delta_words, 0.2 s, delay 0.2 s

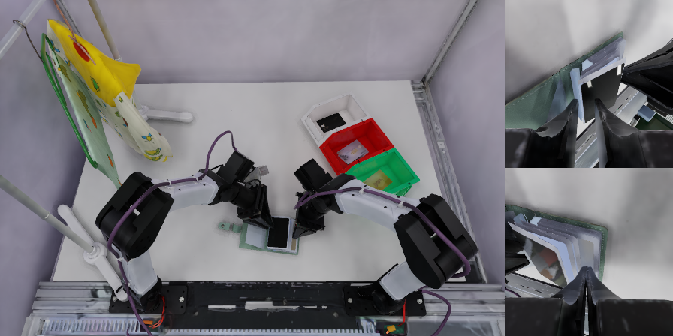R 92 947 309, -35 94 2, 93 35 -15, 0. L 15 940 334, 69 72 -10, 71 -69 -12, 17. Camera 972, -3 88 48, 100 3 0

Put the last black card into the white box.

R right 7 down 4 away 3 tipaway 1 ccw 1 tipright 1 L left 1 near 2 tipnear 1 open 1
